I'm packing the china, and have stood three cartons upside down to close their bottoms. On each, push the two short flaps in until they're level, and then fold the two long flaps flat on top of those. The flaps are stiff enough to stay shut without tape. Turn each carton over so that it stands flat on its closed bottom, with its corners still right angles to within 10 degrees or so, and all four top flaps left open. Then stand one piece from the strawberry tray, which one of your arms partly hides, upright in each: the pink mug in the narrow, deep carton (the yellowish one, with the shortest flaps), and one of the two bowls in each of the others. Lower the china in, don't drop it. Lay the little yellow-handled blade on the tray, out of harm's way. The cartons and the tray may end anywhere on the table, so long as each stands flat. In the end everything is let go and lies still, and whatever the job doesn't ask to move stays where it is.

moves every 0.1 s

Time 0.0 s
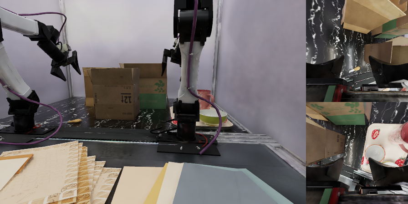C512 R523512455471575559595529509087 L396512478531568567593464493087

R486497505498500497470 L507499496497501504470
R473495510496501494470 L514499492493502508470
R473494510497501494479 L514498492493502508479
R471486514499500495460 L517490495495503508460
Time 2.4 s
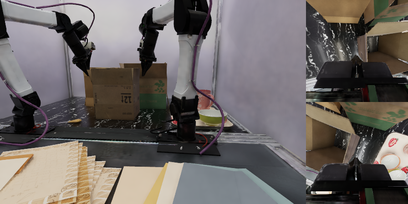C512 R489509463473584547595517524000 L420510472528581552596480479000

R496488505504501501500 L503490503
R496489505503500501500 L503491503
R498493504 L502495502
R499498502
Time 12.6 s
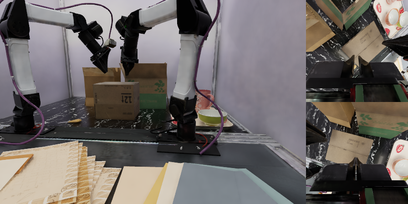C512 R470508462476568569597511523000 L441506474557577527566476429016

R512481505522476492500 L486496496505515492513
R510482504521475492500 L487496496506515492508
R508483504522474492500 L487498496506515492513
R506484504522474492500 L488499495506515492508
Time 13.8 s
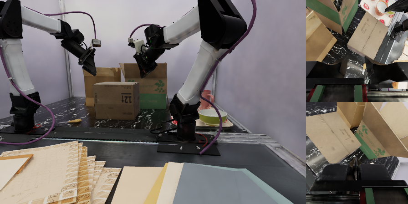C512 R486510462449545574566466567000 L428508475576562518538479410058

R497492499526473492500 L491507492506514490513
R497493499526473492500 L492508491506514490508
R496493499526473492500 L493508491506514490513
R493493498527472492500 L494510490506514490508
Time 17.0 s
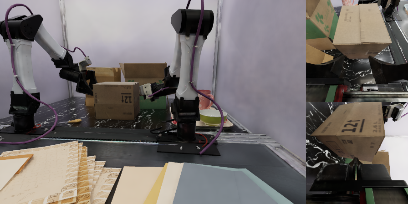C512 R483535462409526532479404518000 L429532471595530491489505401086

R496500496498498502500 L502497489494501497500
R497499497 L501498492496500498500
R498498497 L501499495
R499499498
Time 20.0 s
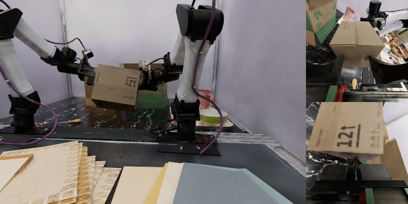C512 R483525459408527528499426567000 L436514460599515500508446416086

R491465491480497511500 L509483497477490492500
R491466490480497511500 L508485500478489492500
R490467490480497511500 L507486502478488492500
R490469490479498511500 L507488504478487493500
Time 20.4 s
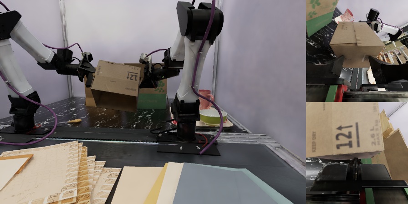C512 R484522459408528528508443582000 L437512458599509504510425434086

R490470490479498511500 L506489506478486493500
R490471491478498511500 L506491508478486493500
R490472492478498510500 L505493509478485493500
R490474493477499510500 L505495510477485493500
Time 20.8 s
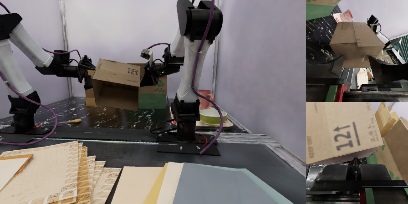C512 R484520459409529528517463591000 L437512456599506509510411456086

R490475493476499510500 L504497511476485493500
R490476493476499509500 L504498512476484494500
R490477493476500509500 L504499514476484495500
R490478493476500508500 L504502515475484496500
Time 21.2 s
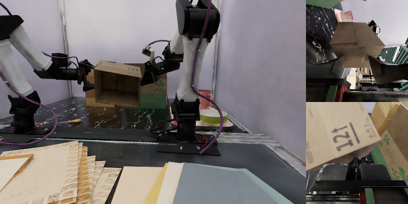C512 R485519459409531527525487596000 L437512456599506515508402482086

R490480493476501508500 L503503515475483497500
R490480494476501508500 L503506514474483498500
R490480494476501508500 L503507513474483499500
R490481494475501507500 L503510512472484500500
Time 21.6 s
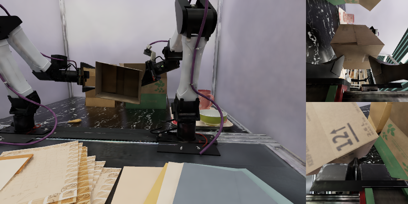C512 R485520460410535527532511594000 L437513457597508522507401508086

R490482493475501507500 L503513511471484501500
R489484492475501507500 L502516509470485502500
R489485490475501507500 L502519507469485504500
R489486489476501507500 L502521505469486505500
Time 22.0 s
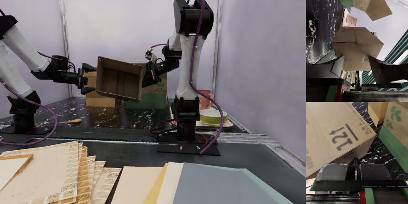C512 R486522460411540524538532587000 L437515458595515527506405532086

R490486489476501507500 L502523502469487506500
R490486487477501507500 L502525499469488506500
R490486487477501507500 L501526497469489507500
R490486486478502507500 L501526494469490508500
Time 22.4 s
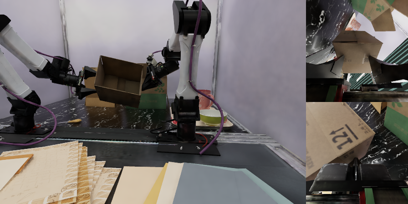C512 R486526457413546519544555571000 L437521457591528530505420560086

R490487486479502507500 L502526492469491510500
R490488486479502507500 L502525490470493511500
R489490485479502508500 L503522489472494511500
R489492483478501508500 L503517488474496512500
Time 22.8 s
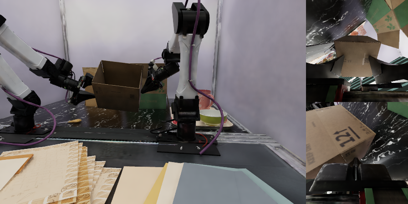C512 R487529453414549514548569554000 L436529454586545524507443582086

R489494481478501508500 L504514486475497512500
R489498478478501508500 L505511486477499512500
R489501476477501508500 L506510486478500513500
R488504473476501508500 L506510486478501513500
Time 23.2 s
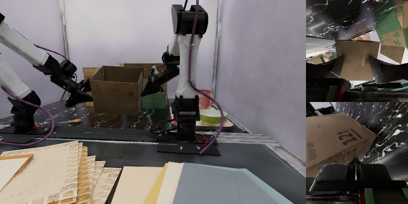C512 R487533449415551509551578537000 L436535449578561512511468594086

R488506472476501508500 L506508487479502514500
R488507473477500508500 L507506489481503513500
R488508475479500507500 L509505492483504512500
R489512479482500507500 L510509497488504509500
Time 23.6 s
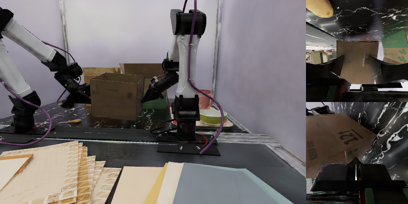C512 R487541443415553502552583519000 L435540444567574494516493598086

R489515482485500507500 L511512501492504507500
R490514488491499506500 L510513505498502503500
R491511494496498506500 L509512509503501501500
R492507495499497505500 L506511509505501501500
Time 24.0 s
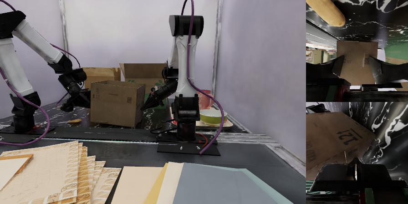C512 R487548439415553497553585508000 L435546442561578486518504598086

R494506493499497504500 L503513507506501501500
R500503491499496503500 L497511505505502501500
R504499490499496503500 L493508503504502501500
R508495490500496503500 L489505503503502501500
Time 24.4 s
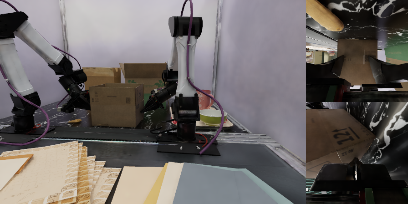C512 R487551438415552495552585507000 L435548443561578486519503598086

R507494491500497502500 L490505502502502501500
R508493494 L489504502501501502500
R507493496 L490504501501500502500
R508493498499499502500 L489504503
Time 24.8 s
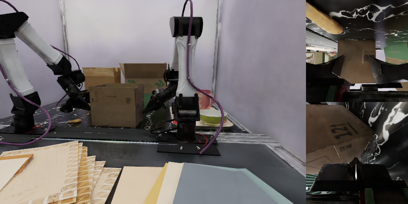C512 R490551436415552494552585508000 L433548444561578488519500598086

R509493500 L488503504500498503500
R508492502500500501500 L488503504500498503500
R505491503 L491503502
R503491504 L494502502
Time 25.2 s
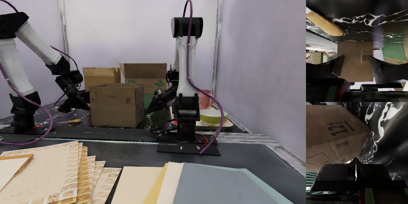C512 R492551436415552494551586506000 L431548445561579489517501599086

R501491504 L496502501
R501491504 L496502502
R501491504 L497502502
R501491504 L497502502
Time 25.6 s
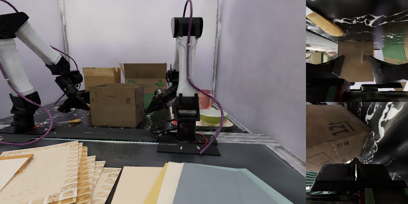C512 R492550436415552494551586506000 L430548445561579488518501598086

R501492503 L497502502
R501495501 L497502502
R500497499 L497502502
R500498500 L498501502
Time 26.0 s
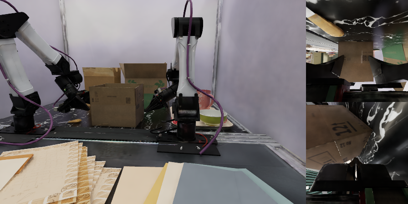C512 R492549436415552494551586507000 L430549445560579489517501598086

R500498501 L499501502
R499498501
R499498501
hold
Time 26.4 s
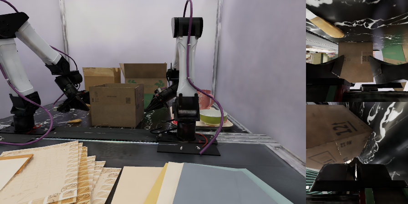C512 R492549436414551494551586507000 L429549445559580489517501599086

hold
hold
hold
hold
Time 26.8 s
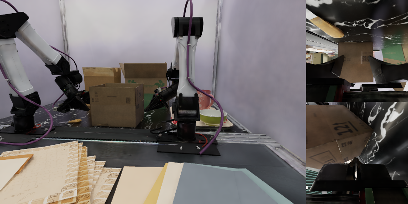C512 R492549437414551494551586508000 L429549445559580489517501599086

hold
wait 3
R504496498502498499500 L495495500504507500500
R508491497504495498500 L491491500509514501500
R511485499508493497500 L487485505513520501500
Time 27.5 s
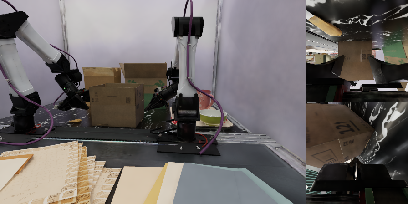C512 R492547437414551494550586510000 L429546447559580490523495597086

R514482503511491496500 L486483507515522502500
R515481504513490495514 L485482509516524503500
R515482504513490494505 L486482509516524503500
R514483504512490493506 L486482510516524503500
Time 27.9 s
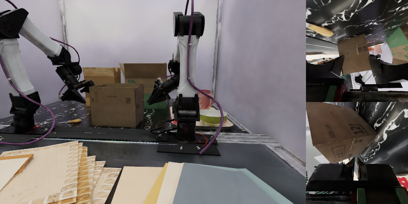C512 R495539440415553495550583524005 L426538453557582494541478588086

R513484504512490493500 L487482510516524503500
R512484505512489493506 L488482510516524503494
R512484506513489493505 L489482510517525503494
R511484507513489493506 L490482510517525503493
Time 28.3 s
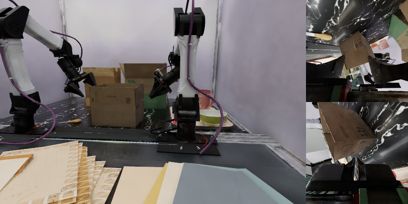C512 R497533443417556496550577539008 L424531458554584497559464572080

R510484507513490493500 L491482511517524503500
R509484507513490493506 L492482511516524503495
R508484507512490493500 L492482512516524503500
R507484508512489493506 L493483512516524503495
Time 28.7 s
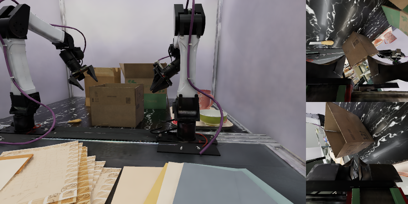C512 R499527447419559497550571550014 L423524463553585500572455553075

R506484508512489492500 L493483512517524503500
R504486508512488492506 L494483512517524503494
R503487509512488493500 L494483513517524503500
R503488510512489493506 L495484515517525503495
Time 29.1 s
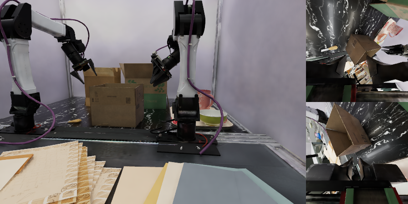C512 R499520450421562499548562562021 L422516468553585505581448528069

R503488511511489493500 L495485515517525503500
R502490512511489493506 L496485515517525503495
R501491513510489492500 L496486515517526503500
R501493514509489492506 L497486516517526503494
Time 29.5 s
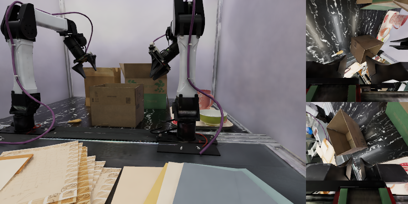C512 R499512454423564502544551574027 L421510473553585508585447500064

R501494515509489492500 L497487518516526502500
R501494515510489492506 L498488518516526502495
R501494515510489493500 L498489518516526502500
R500494516510490493506 L499488517517526502495
